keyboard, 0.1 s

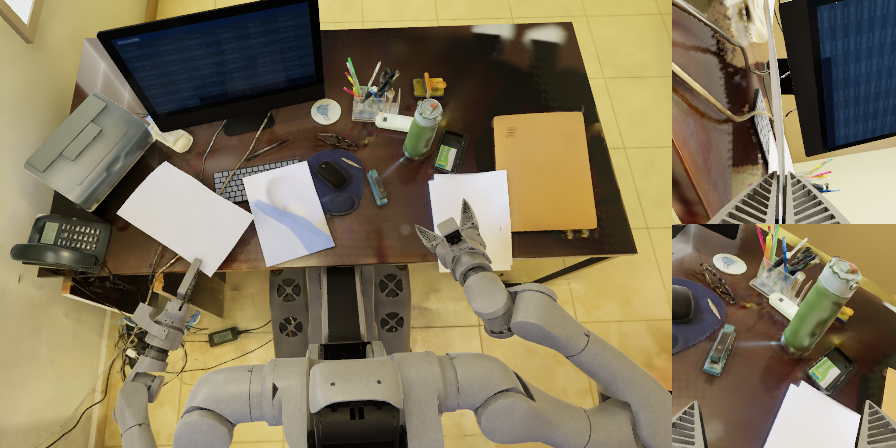R 258 966 353, -7 64 77, 85 -37 38, 119. L -397 1143 275, 30 4 95, 20 -98 -2, 4. Camera 1200, 0 95 33, 100 0 0

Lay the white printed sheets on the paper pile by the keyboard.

R> x1 L> d1 r1 s1 x4
